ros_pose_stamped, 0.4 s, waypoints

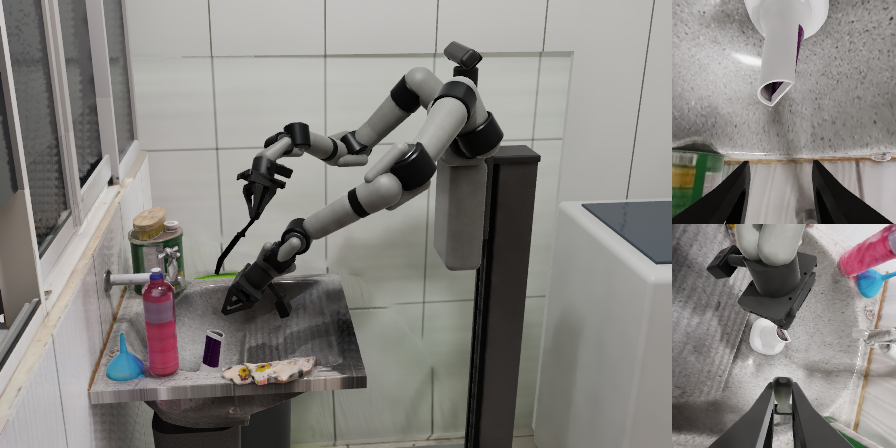R 503 136 223, 20 60 -77, 84 31 45, 11. L 567 248 44, 66 -15 -74, 21 98 -1, 39. Camera 467 1803 804, -9 -94 -34, -100 9 0
right_pose: {position: {x: 0.5033, y: 0.1364, z: 0.2229}, orientation: {x: -0.489, y: -0.805, z: -0.328, w: 0.076}}
right_gripper: {position: 0.0106}
left_pose: {position: {x: 0.5674, y: 0.2484, z: 0.0443}, orientation: {x: 0.098, y: 0.928, z: -0.043, w: 0.358}}
left_gripper: {position: 0.0389}

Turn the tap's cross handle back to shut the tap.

right_pose: {position: {x: 0.4856, y: 0.1238, z: 0.2122}, orientation: {x: -0.447, y: -0.841, z: -0.302, w: 0.042}}
right_gripper: {position: 0.0033}
left_pose: {position: {x: 0.5669, y: 0.2523, z: 0.0690}, orientation: {x: 0.072, y: 0.930, z: -0.030, w: 0.359}}
left_gripper: {position: 0.0301}
